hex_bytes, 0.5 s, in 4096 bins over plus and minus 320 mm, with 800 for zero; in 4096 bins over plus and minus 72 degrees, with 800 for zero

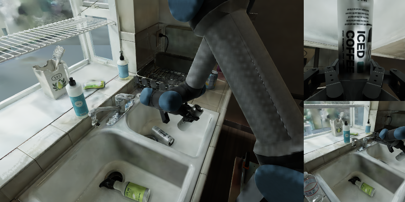R 214 588 649, 83 53 19, -17 -8 98, 55. Camera 672, 0 62 79, 100 0 0

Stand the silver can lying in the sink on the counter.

5B59BA9397645957F65B7
